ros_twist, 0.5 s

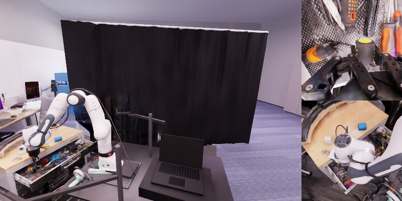R 451 277 -45, -2 2 -100, -94 34 2, 31. Camera -738 932 755, 31 -92 -24, -95 -32 0

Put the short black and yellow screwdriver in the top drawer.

twist: {linear: {x: -0.002, y: 0.003, z: -0.052}, angular: {x: 0.00, y: 0.00, z: 0.02}}
gripper: {position: 0.000}
